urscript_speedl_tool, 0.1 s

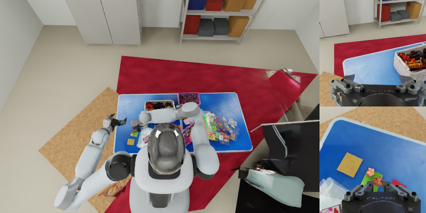R -194 1381 479, -39 92 -2, -31 -11 94, 20. L -279 1190 535, 24 59 77, 95 1 -30, 101. Camera 1432, 2 89 46, 100 -2 0

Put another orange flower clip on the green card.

speedl(in_tool([0.009, 0.001, 0.018, 0.00, 0.00, 0.00]), a=5) # right
rq_move(237) # right
speedl(in_tool([0.000, 0.000, 0.000, 0.00, 0.00, 0.00]), a=5) # left
rq_move(0) # left
